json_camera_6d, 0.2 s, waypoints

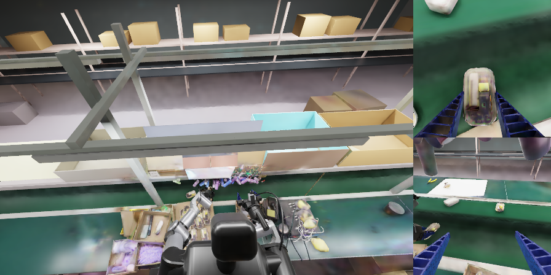R 279 396 1146, -19 -49 85, 98 -18 11, 103. L 20 465 1374, 18 7 98, 97 13 -18, 51. Camera 1337, -3 -70 -71
{"right": {"position": [0.279, 0.396, 1.146], "rotation": [-0.099, -0.856, -0.508, 0.977, -0.179, 0.111], "gripper": 0.103}, "left": {"position": [0.020, 0.465, 1.374], "rotation": [0.140, -0.989, 0.044, 0.974, 0.130, -0.184], "gripper": 0.051}}

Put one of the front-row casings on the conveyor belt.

{"right": {"position": [0.279, 0.396, 1.146], "rotation": [-0.099, -0.856, -0.508, 0.977, -0.179, 0.111], "gripper": 0.103}, "left": {"position": [0.023, 0.476, 1.393], "rotation": [0.153, -0.987, 0.041, 0.972, 0.143, -0.185], "gripper": 0.033}}
